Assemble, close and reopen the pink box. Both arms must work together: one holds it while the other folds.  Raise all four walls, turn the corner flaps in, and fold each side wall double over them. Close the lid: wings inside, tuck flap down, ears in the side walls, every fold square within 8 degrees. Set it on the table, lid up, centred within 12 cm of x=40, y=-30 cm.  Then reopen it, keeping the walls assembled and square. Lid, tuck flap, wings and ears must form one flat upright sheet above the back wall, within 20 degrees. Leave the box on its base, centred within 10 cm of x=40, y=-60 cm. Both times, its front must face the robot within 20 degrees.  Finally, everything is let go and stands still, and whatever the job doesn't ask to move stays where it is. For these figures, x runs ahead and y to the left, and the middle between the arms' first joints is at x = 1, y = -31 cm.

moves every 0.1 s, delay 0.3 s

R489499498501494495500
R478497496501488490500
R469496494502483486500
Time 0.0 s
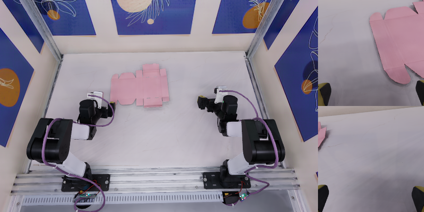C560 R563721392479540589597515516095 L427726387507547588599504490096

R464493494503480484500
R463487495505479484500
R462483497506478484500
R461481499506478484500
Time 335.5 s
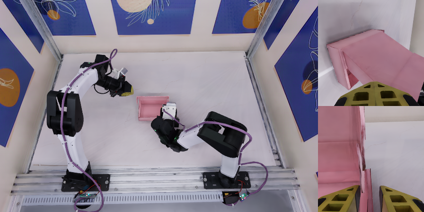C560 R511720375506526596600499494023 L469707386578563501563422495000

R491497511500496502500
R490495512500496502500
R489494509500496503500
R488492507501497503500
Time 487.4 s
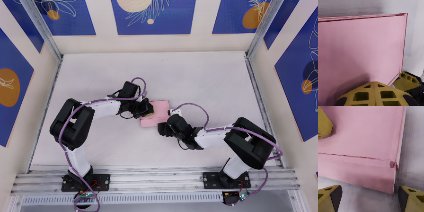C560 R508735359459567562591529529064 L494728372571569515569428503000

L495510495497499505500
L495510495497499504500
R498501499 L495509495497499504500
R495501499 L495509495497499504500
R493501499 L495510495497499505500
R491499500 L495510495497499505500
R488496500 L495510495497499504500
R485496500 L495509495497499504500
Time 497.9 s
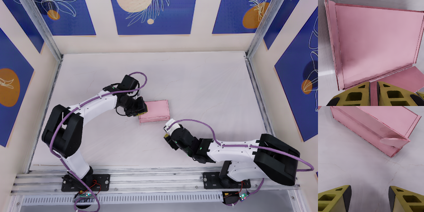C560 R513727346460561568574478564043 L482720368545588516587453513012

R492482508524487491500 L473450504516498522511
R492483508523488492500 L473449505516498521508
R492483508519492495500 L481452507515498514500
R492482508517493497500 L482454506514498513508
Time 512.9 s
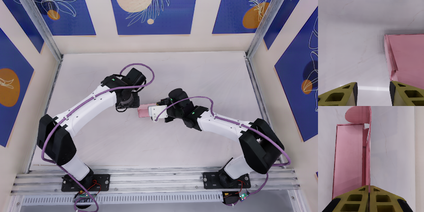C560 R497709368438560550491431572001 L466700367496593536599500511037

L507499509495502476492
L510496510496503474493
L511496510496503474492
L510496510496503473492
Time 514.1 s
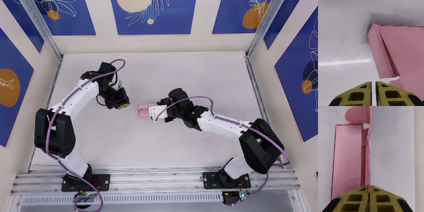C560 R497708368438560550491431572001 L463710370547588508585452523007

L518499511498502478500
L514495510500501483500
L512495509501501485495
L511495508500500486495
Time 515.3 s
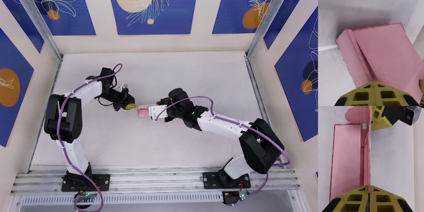C560 R496708369437559551492430571001 L472717374576565497563428529000

L502493505501499494500
L502494504501500495500
L502497502500500497500
L501498501
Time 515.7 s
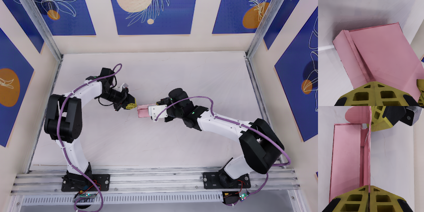C560 R496708369437559551492430571001 L473717375578563498561426529000

hold
hold
hold
hold
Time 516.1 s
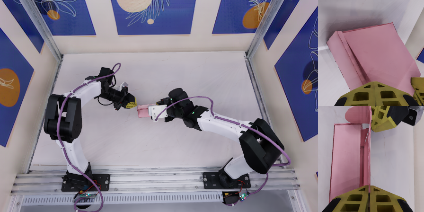C560 R496708369437559551492430571001 L473716375580560498558424529000

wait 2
L501501499
L501503497499499500500
L502504495
L503506493499498500500
R500499498 L503506488501498500500
R501497496 L504504486505499501500
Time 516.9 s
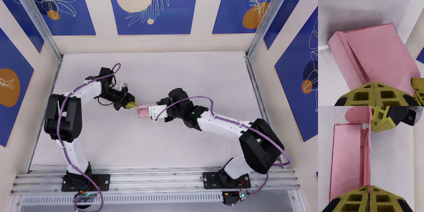C560 R496708369437559551492430571001 L473716375580560498558424530000

R501496495 L505499485509500501500
R502496494 L505494488513501501500
R502496492 L507494489515501502500
R502498490 L506498490515501502500
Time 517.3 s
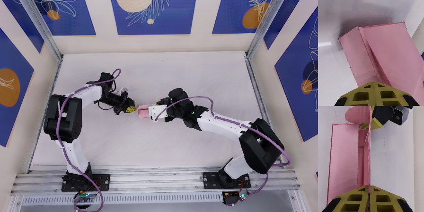C560 R496708369437559551492430571001 L473721371580560498557425535000

R502500488 L505501491515500503500
R503503487497500498500 L504502493515500503500
R504506486496500498500 L505502494515500503500
R504508485496500497500 L505501495516500503500
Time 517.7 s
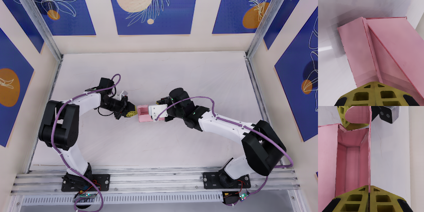C560 R496705368437557552493428569001 L474722366580560502557423528000

R504510486495500497500 L504498498514500503500
R504512485495500497500 L504498500513500502500
R505513485495500497500 L504497501513500502500
R505513484495499497500 L504499498513500502500
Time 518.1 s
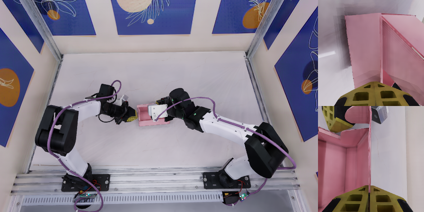C560 R496703367437556554494427568001 L474725362579561506558422523000

R505514484495499497500 L505499497513500502500
R505515484494499497500 L505498499513500502500
R505517483494499497500 L505499500513500502500
R505517484494499497500 L504497502512500502500
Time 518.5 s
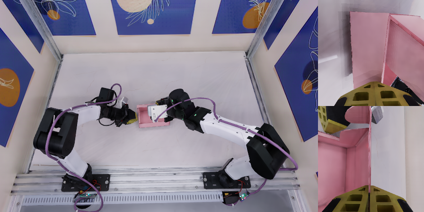C560 R496702367437555554494427568001 L474727361579561509559421519000

R505516485494499497500 L504494503510500501500
R505515487494499498500 L504492505509500501500
R505516487494499498500 L504491504509500501500
R504516487494499497500 L504491504508500501500
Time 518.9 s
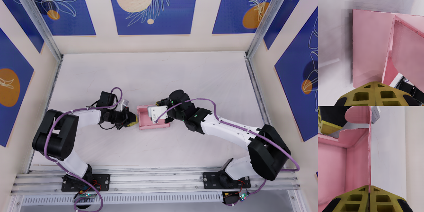C560 R496702366437555554494427568001 L474729359578561512559421515000

R504516487494499497500 L504492503508500501500
R503514489495499498500 L503493503506500501500
R503511492496499498500 L500497502504499501500
R503509495497499498500 L498501501
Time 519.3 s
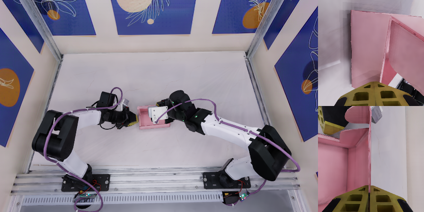C560 R497703365437556554494427568001 L475728360578561514560421512000

R502508497497500498500 L499502500
R502508497
R502507498
R501504499
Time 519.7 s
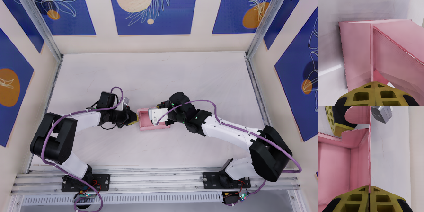C560 R497704363437557552493429570001 L475727360578561517560420509000

hold
R499499502
R499499502
R499499502
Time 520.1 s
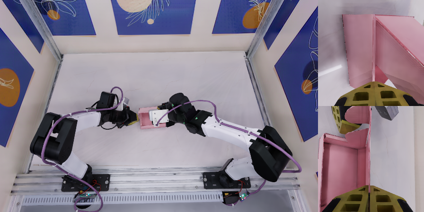C560 R498706362438560551492431572001 L475727360577561517560421509000

R499499502
R499499502
R499499502
R499499502
R499499502
R499499502
R499499501
R499498502
R499498501
R499497501
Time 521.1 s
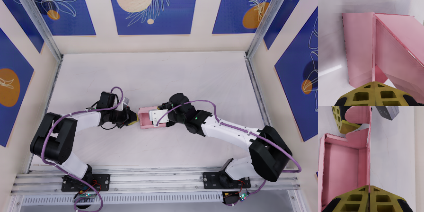C560 R498706362438560551492431572001 L475727360577561517560421509000

R499497501
R499497501
R499497501 L503498496501501501500
R499497501 L505496493503502501500
R499497501 L506498494503501501500
R499497501 L503502496
R499493507494500500500 L500505499
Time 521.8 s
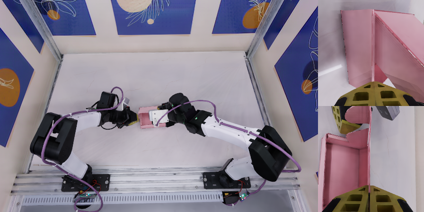C560 R498706362438560551492431572001 L476727360578561517560421508000

R498489513486500499500 L498504500
R497486517479499498500 L498503501
R501490515474499498500 L498503500
R503499508469498497500 L498503500
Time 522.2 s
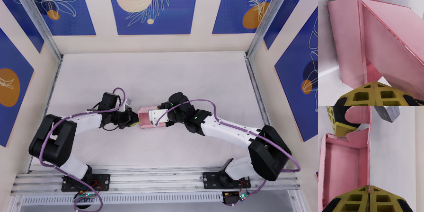C560 R497705363438561550492432573001 L478726358578560517560420506000

R504506503466498496500 L499502500
R504508501465498496500
R505508499464498496500
R506509491471498497500
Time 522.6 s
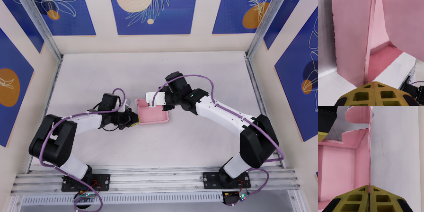C560 R495698374439569540492445583001 L477727358577561518561421506000

R507509489472498497500
R507509487473499497500
R505506493474499498500
R507507490479500499500
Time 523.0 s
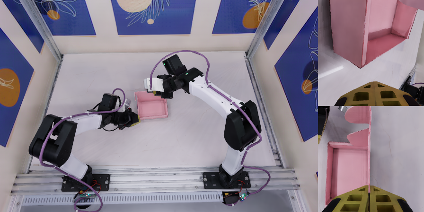C560 R494697380441578523490465593001 L477727359577561518561421506000

R507507487480499499500
R506506487481499499500
R504504492481499499500
R505505493480500499500
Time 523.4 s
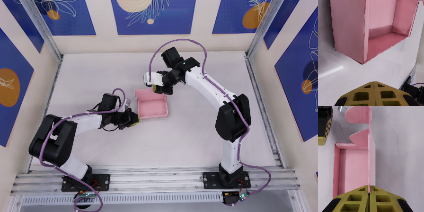C560 R494698383443581511490479597001 L477727359577561518561421506000

R506505492480500499500
R507505488482499499500
R507505484485499499500
R507504483487499500500
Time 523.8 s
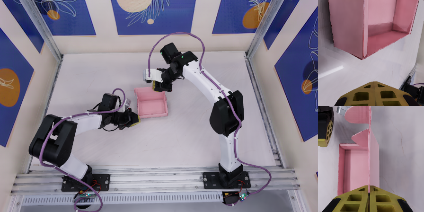C560 R493697386444583504490488599001 L477727359577561518561421506000

R506504484489499500500
R505503486490499500500
R505503488491499501500
R504503490492499501500
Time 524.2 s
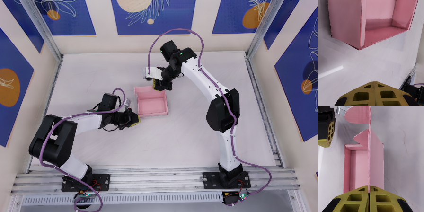C560 R493698386444583499490494599001 L477727359577561518561421506000

R503503492494499500500
R501502494496499500500
R500501497
hold
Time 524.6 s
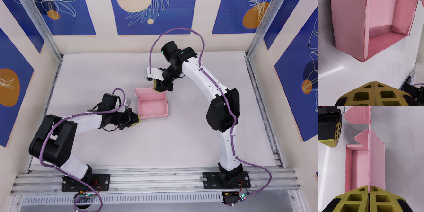C560 R494698384444583494490500600001 L477727359577561518561421506000

hold
hold
hold
hold
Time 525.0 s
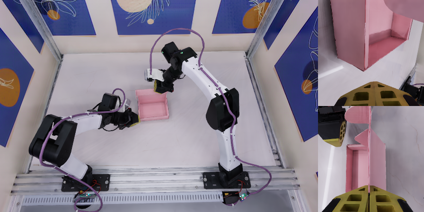C560 R495699382444582491489503599001 L477727359577561518561421506000

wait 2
L488493502
L477487503
L478487502
R500498499 L477485502
R500497498 L482484501499503499500
R500496497 L481483502499503499500
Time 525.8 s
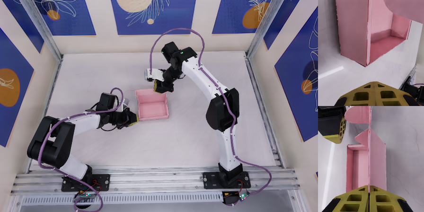C560 R494698382444582491489503599001 L474726359576561520561421507000

R501496497 L483484501499503499500
R501495497 L489487499499504499500
R501493495 L495491498498504498500
R501491493 L498492498499503498500
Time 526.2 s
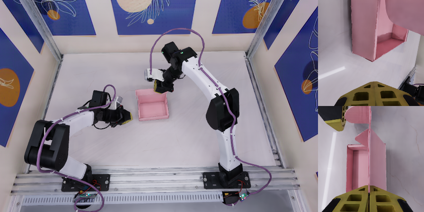C560 R494698382444582491489503599001 L467723360576562520562422507000

R502489491 L499492500499502498500
R503487490 L498492502
R503487490 L498492502
R503485489 L499493502
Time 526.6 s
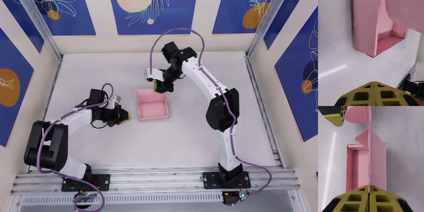C560 R494698382444582491489503599001 L466722359576563518563422506000

R503482487 L500497500
R503482488
R503482488
R502483489
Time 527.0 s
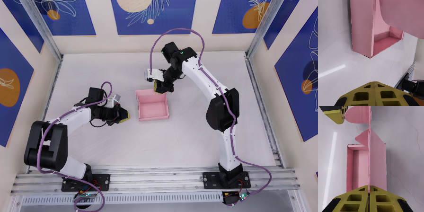C560 R495699382444582491489504599001 L465720360577562518562421506000

R502484490
R502485490
R501485490
R501487491
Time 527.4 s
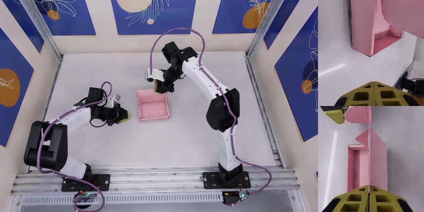C560 R495698381444582491489504599001 L466720360577561517561421506000

R501495493
R502504497
R502508500498502498500
R501507501
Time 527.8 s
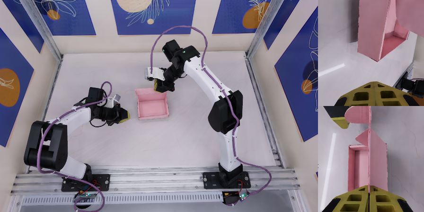C560 R495692380443582493489501599001 L466719360577561517561421506000

R501504502
R500502503
R500500504
R500500503
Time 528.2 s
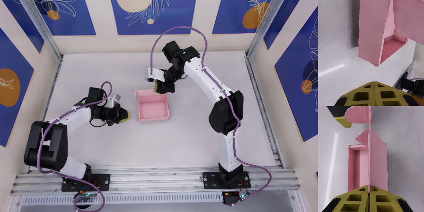C560 R495694378444582491490504599001 L466719360577561517561421506000

R500500502
hold
hold
hold
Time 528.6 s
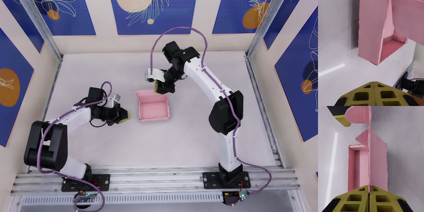C560 R496694378444583492490504599001 L466719360577561517561421506000

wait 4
R499503503498500499500
R499505505495501499500
R499508507492501498500
R500513507489502497500
R501518503485502496500
R504519501483502497500
R504514499486502498500
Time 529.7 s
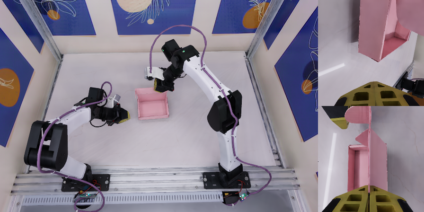C560 R494693381444582492490503599001 L466720360577561517561421506000

R503511496488501499500
R502508493490501500500
R500508494492501501500
R500508495492501501500
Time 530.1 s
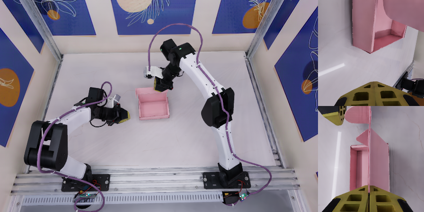C560 R495697383447584487492511599001 L466720360577561517561421506000

R500508495492500501500
R500507495499500501500
R500506495504500502500
R500504494510500502500
